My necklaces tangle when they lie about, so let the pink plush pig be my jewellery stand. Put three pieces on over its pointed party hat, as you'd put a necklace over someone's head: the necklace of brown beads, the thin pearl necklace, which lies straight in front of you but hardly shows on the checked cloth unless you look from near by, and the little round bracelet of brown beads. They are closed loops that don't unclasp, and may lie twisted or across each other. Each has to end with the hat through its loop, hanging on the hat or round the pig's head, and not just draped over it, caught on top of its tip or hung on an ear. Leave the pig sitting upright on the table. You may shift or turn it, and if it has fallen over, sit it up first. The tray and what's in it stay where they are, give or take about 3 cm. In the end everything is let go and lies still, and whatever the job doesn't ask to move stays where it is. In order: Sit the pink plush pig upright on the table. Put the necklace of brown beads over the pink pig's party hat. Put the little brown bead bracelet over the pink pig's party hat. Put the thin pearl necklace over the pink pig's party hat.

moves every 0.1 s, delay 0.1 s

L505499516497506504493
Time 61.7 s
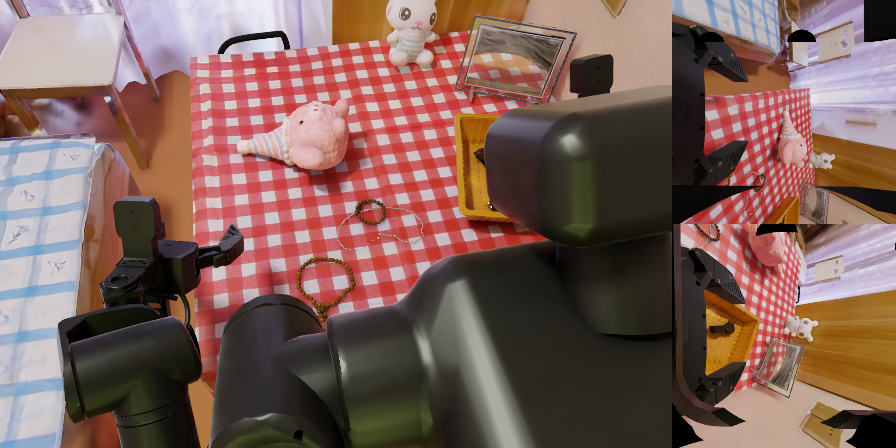C558 R582667415474557578595498533108e622663300 L445674360506558581600497494108e465657238

L510499532495512508493
L515496550494518513483
L518498558491521515486
L518498561491523517478
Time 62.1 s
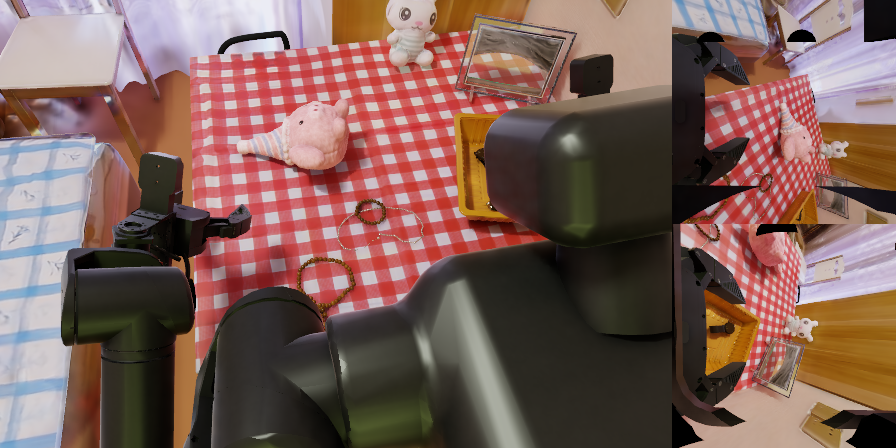C558 R582667415474557578595498533108e622663300 L450674378514568572595512471094e446651255

L517500559490524517484
L514504550490525516485
L508504544492525516491
L504507534493525515495
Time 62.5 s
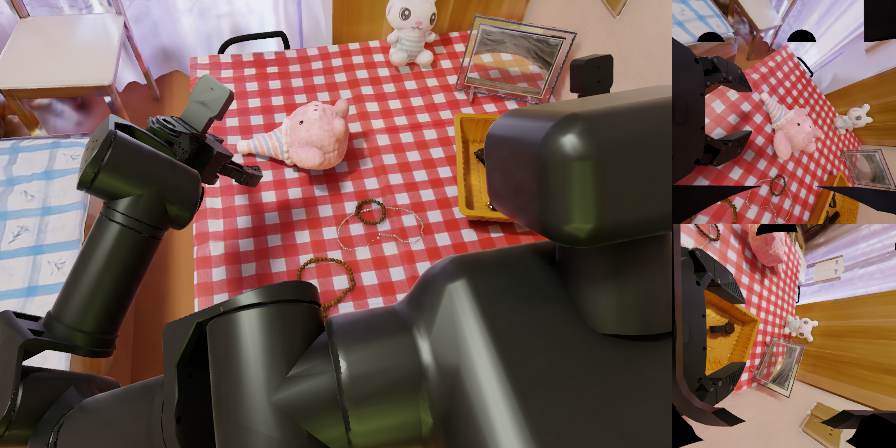C558 R582667415474557578595498533108e622663300 L456675399520581556573526437075e427635284

L503507528493526513500
L502508525493526513500
L502508525493525513500
L502508524493525513500
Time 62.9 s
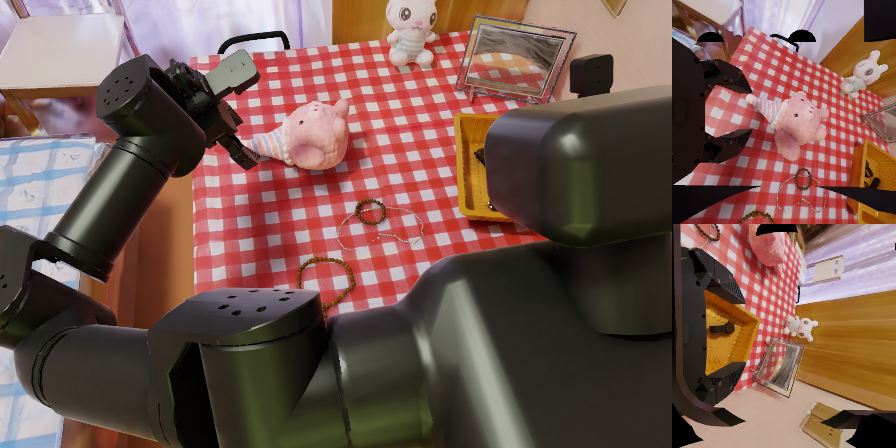C558 R582667415474557578595498533108e622663300 L459678409522590539537529412073e428625303

L500509523493526513500
L499509521493524512500
L498508520494523511500
L497504512497512507500
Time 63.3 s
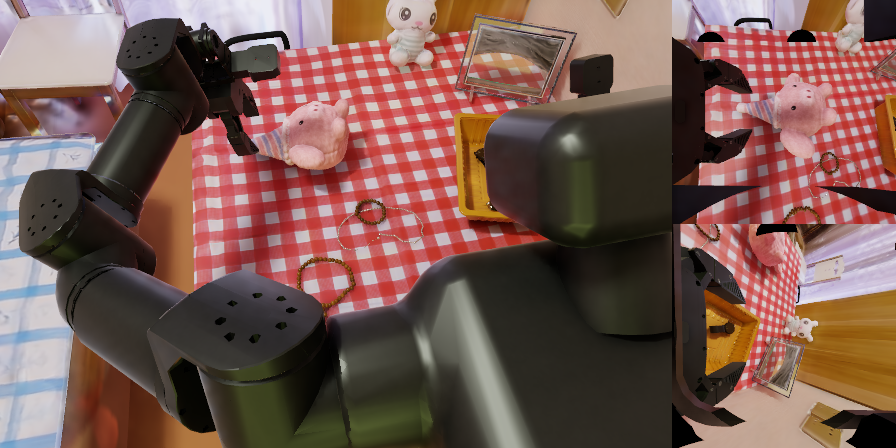C558 R582667415474557578595498533108e622663300 L460682418517596522495523403073e436620318

L496501505
L498501500
hold
hold
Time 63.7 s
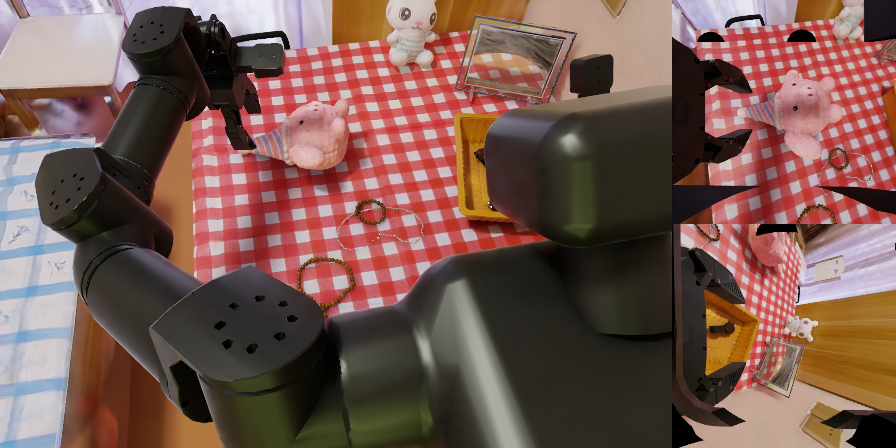C558 R582667415474557578595498533108e622663300 L459683419515596521494522403073e440619323

hold
L501513502
L502526504
L503533503
L502531503500499500500
L502526503
